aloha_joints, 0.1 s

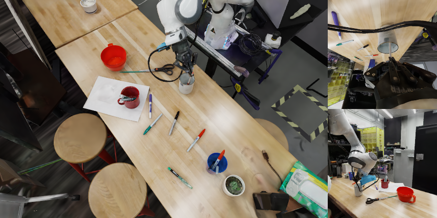R joints 33 -17 -29 -158 59 138 -125, 389 156 138, 11 70 -71, -99 16 0, 6. Camera 886 531 962, -30 -34 -89, -75 66 0
[0.580, -0.294, -0.502, -2.756, 1.030, 2.416, -2.178, 0.07]

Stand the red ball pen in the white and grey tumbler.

[0.587, -0.256, -0.508, -2.727, 1.038, 2.407, -2.184, 0.27]
